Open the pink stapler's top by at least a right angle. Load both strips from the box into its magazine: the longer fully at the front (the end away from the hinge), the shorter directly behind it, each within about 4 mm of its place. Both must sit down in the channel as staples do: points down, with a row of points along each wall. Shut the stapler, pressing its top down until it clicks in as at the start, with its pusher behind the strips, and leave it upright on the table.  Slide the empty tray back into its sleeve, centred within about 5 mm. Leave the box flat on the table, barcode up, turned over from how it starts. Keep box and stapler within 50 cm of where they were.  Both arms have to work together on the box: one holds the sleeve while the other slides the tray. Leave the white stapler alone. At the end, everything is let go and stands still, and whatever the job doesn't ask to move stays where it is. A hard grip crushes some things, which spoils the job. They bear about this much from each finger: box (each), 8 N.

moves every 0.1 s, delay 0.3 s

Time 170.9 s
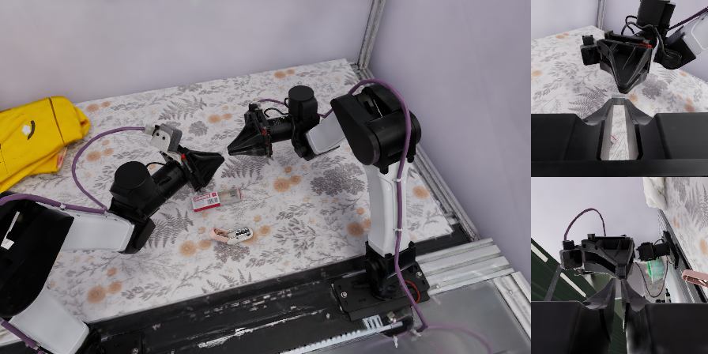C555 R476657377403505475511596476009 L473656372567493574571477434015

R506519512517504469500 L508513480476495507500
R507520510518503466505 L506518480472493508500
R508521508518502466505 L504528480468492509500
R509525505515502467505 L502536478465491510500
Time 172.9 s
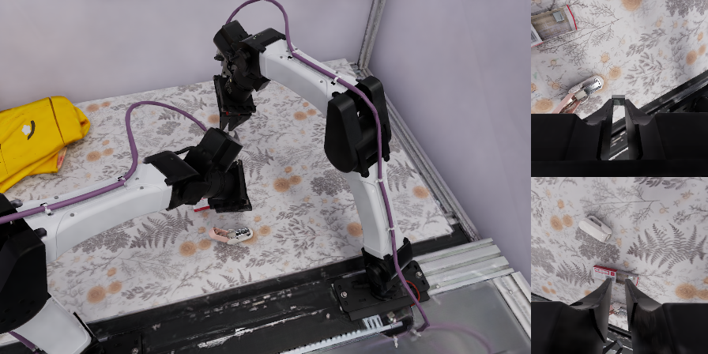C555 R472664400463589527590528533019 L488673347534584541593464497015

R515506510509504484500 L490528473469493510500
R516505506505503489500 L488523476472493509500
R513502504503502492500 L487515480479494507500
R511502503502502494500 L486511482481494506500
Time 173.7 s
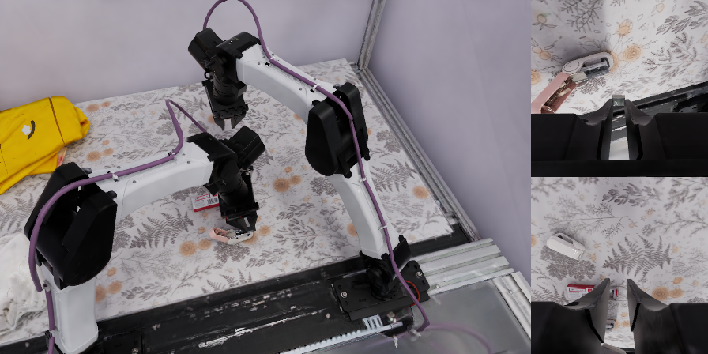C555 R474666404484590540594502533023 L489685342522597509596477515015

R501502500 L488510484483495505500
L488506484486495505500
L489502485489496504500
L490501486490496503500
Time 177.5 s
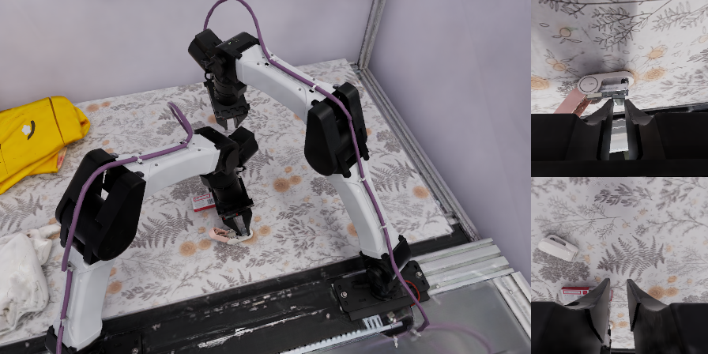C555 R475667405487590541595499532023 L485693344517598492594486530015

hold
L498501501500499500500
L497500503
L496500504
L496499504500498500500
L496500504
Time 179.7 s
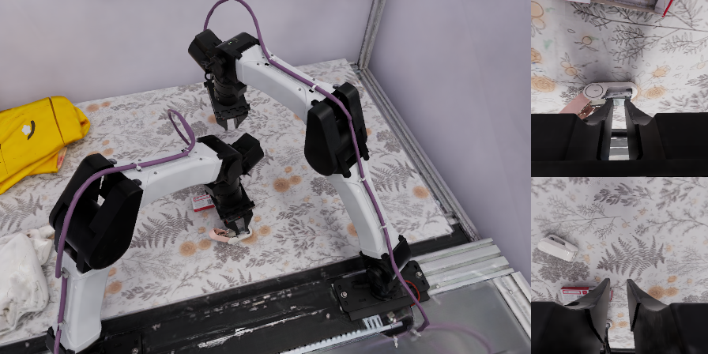C555 R476667405487590541595499532023 L483695346503600509590493543015

L499498504505499503500
L498498505505499502500
L498498504504500502500
L499498504504500502500
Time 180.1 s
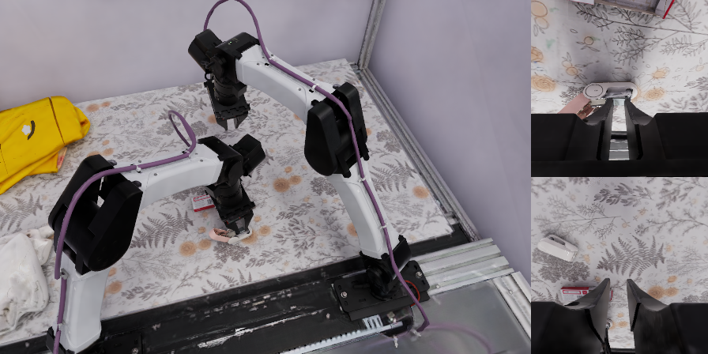C555 R476667405487590541595499532023 L483695346502599511589493544015

L499498503504500502500
L499498503504500502500
L499498504504500502514
L499498504503500501508
L499498503503500501505
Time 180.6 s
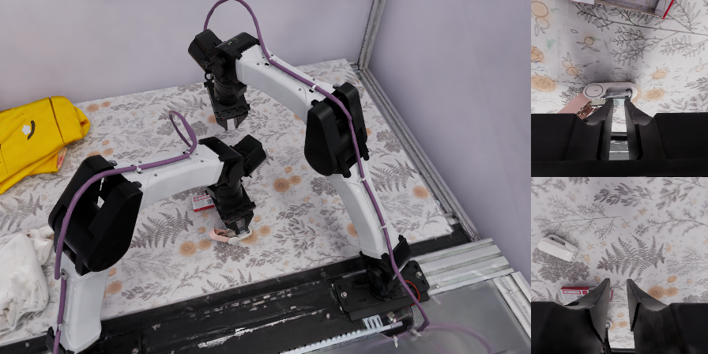C555 R476667405487590541595499532023 L483695346501599511589494544015

L500498500
L501498499
L501497500
L500498500
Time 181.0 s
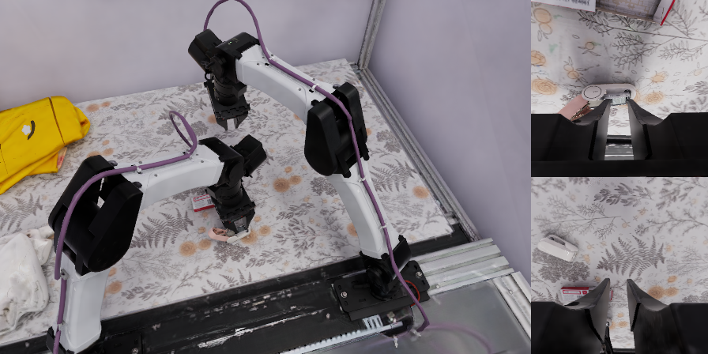C555 R476667405487590541595499532023 L482695347500599514589494544023

L501497500501500501500
L501497500502501502500
L503496500504501509504
L505495501505501515500
L506494501506501519507
L506495500505501520500
L499499496502500516500
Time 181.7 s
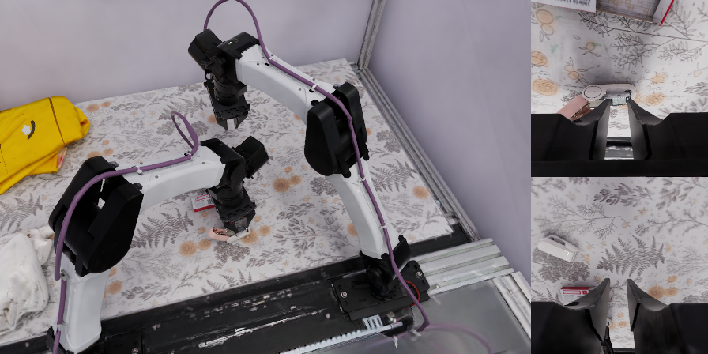C555 R476667405487590541595499532023 L483695348495598519590497543025

L494499496499499511500
L492498496498498506500
L495498498497498503500
L498499498497499502500
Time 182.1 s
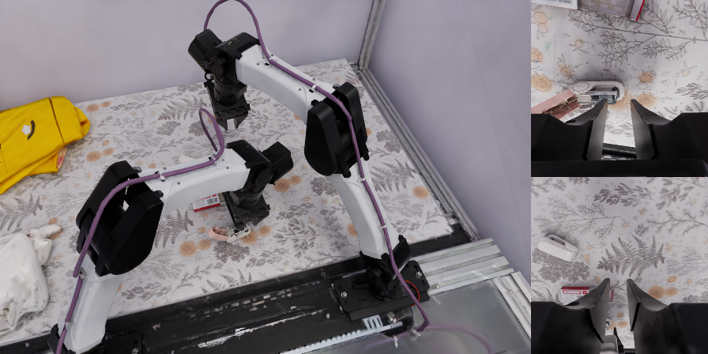C555 R476667405487590541595499532023 L486694348481595526591507541029

L499499499497499501500
hold
hold
hold
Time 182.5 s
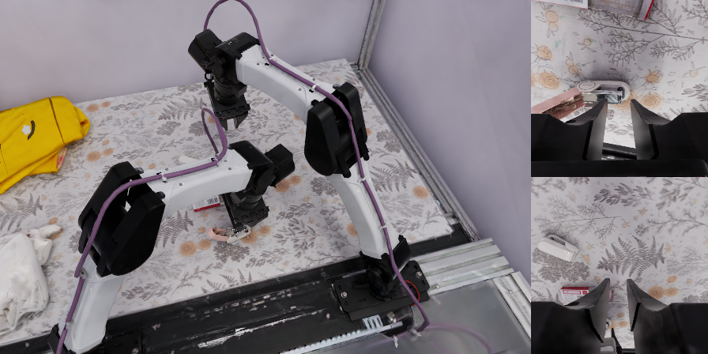C555 R476667405487590541595499532023 L485693348479594525590509542029

hold
hold
hold
L502500499
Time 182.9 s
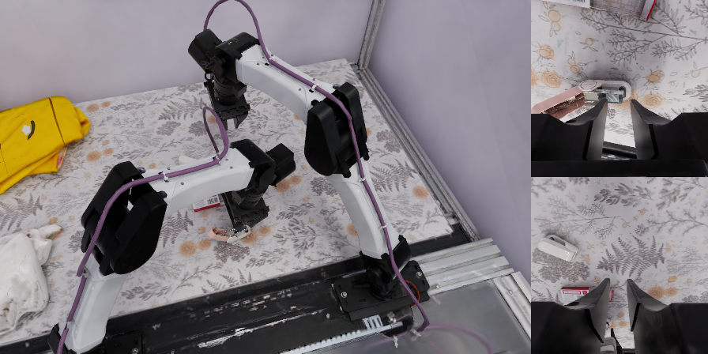C555 R476667405487590541595499532023 L484693348477594524590511542029

L502500499
L500501500
L497502501500499500500
L496504501
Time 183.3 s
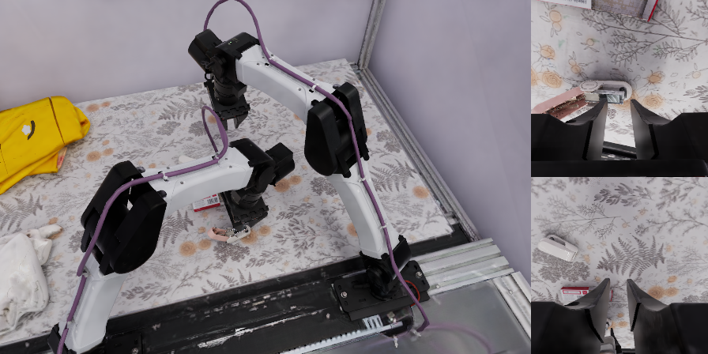C555 R476667405487590541595499532023 L484693348478595523590511542029

L496506501
L497508500
L497510499
L497509498
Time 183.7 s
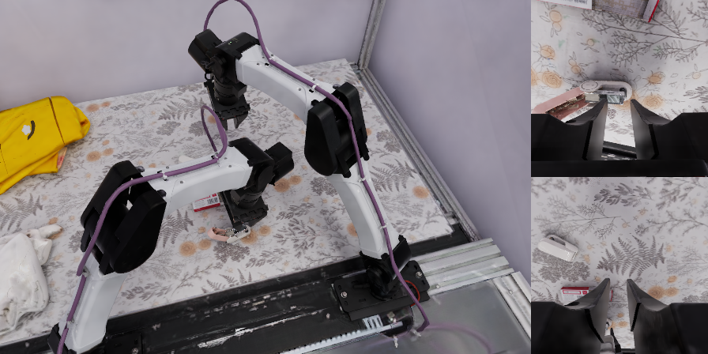C555 R476667405487590541595499532023 L484693348478595523590511543029

L497508498
L497507499
L498506499
L498506499
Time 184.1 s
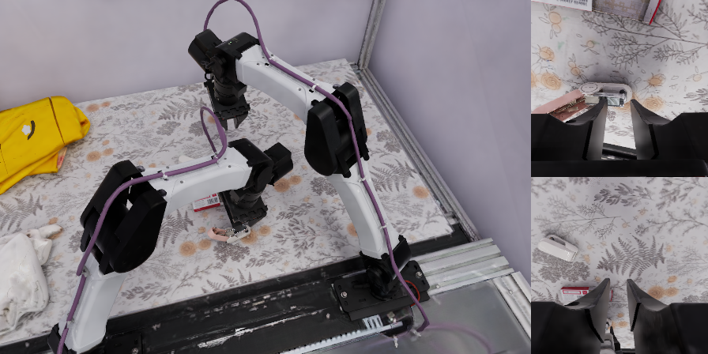C555 R476667405487590541595499532023 L484694348478595523590510543029

L498505499
L498504499
L499502499
hold
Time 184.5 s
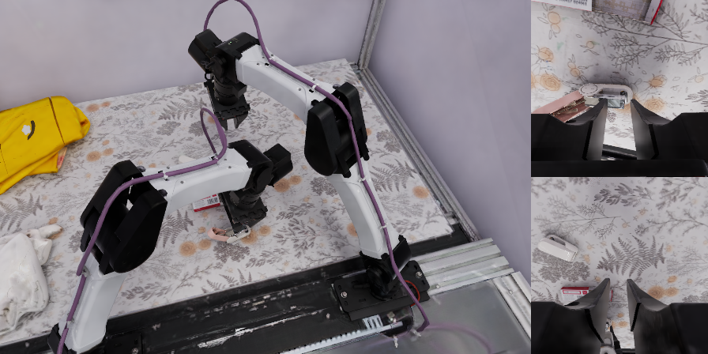C555 R476667405487590541595499532023 L484695348478595523590511543029

hold
hold
hold
L501500500500500500495
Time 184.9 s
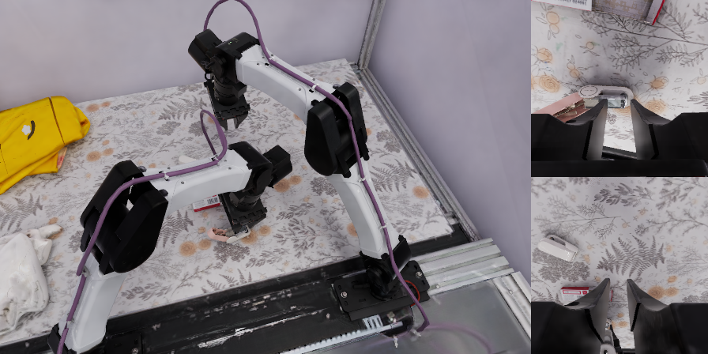C555 R476667405487590541595499532023 L483696348478595523590510543029

L502499501500500500495
L502500501500500500495
L502499501500500500495
L502499501500500500495
L502499501501500500495
L503499502501500500495
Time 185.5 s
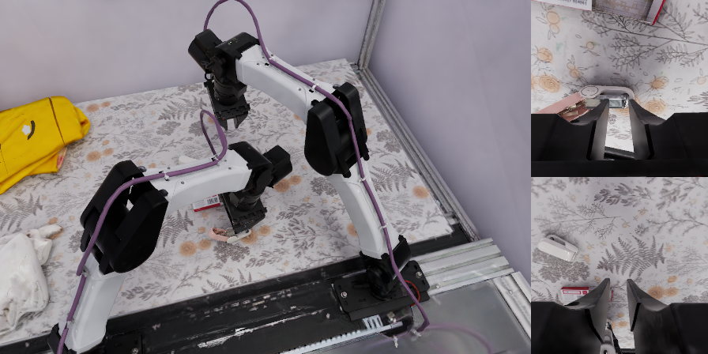C555 R476667405487590541595499532023 L483696348478595523590511543024

L503499502501500500495
L502499502500500500495
L502499501500500500495
L502500501500500500495
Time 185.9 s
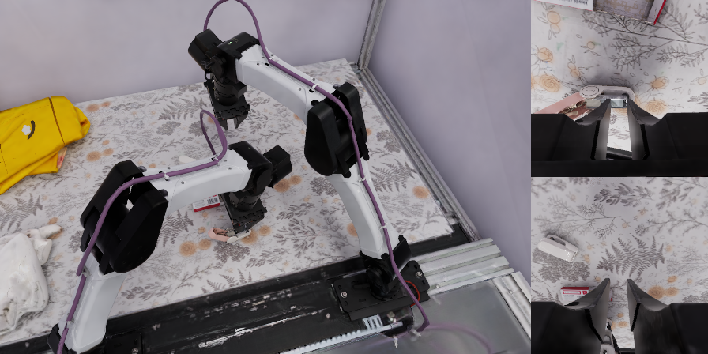C555 R476667405487590541595499532023 L483696348478595523589511544019

L502500501501500500495
L502499501501500500495
L501499501501500500508
L502497501501500500514
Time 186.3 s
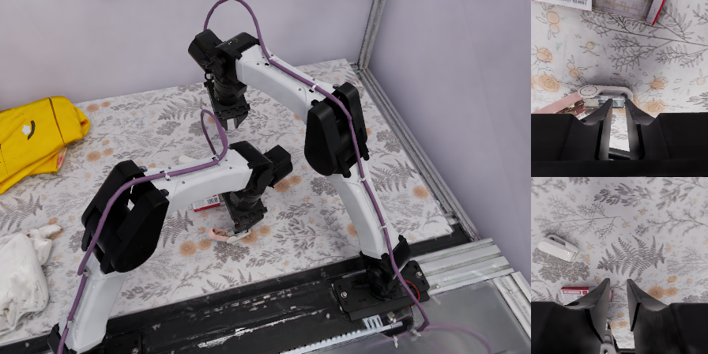C555 R476667405487590541595499532023 L484696348478595522589511544016

L503494502
L503494502500500500496
L501493501500500500495
L498492499500501501495
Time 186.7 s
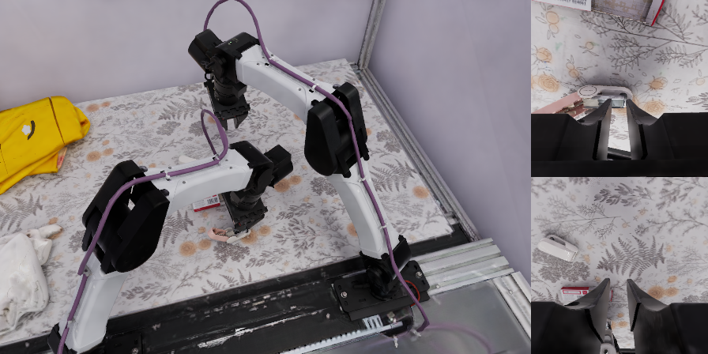C555 R476667405487590541595499532023 L484696349478595523589510544029

L498491497
L498486497
L498482498
L498483499
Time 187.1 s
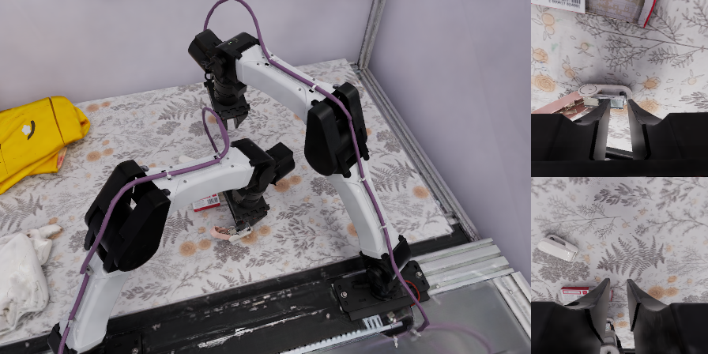C555 R476667405487590541595499532023 L485695349478595523589510544021

L497487498
L496491497
L496492497
L497492498
